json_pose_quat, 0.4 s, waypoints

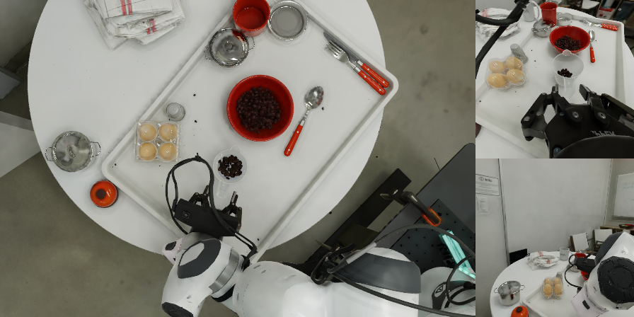R 517 176 80, 31 -64 -71, -90 -44 0, 52. Camera 511 130 1393, 3 -3 -100, -72 -69 0
{"arm": {"position": [0.517, 0.176, 0.080], "rotation": [0.204, 0.782, -0.491, 0.325], "gripper": 0.052}}

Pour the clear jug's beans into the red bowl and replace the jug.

{"arm": {"position": [0.517, 0.177, 0.079], "rotation": [0.203, 0.784, -0.491, 0.322], "gripper": 0.009}}
